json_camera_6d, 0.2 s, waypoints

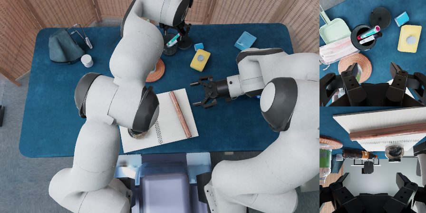R 150 -54 1067, -94 19 30, 9 94 -32, 85. L 63 -322 1068, -1 32 95, 93 35 -11, 62. Camera 1126, 0 -32 -95
{"right": {"position": [0.150, -0.054, 1.067], "rotation": [0.339, 0.276, 0.900, 0.087, 0.943, -0.322], "gripper": 0.085}, "left": {"position": [0.063, -0.322, 1.068], "rotation": [0.363, -0.883, 0.298, 0.932, 0.346, -0.111], "gripper": 0.062}}

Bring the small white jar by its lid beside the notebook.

{"right": {"position": [0.150, -0.053, 1.067], "rotation": [0.340, 0.275, 0.899, 0.087, 0.943, -0.321], "gripper": 0.085}, "left": {"position": [0.012, -0.305, 1.059], "rotation": [0.586, -0.767, 0.263, 0.810, 0.554, -0.191], "gripper": 0.064}}
